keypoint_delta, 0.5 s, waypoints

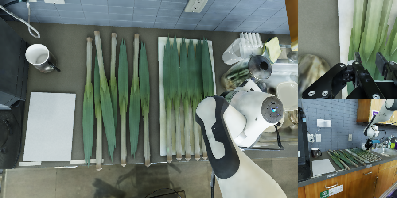R 377 794 152, 0 97 26, -100 0 -2, 31. Camera 998, 14 97 18, 99 -14 0

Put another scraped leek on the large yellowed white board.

R306479535504505473495505466
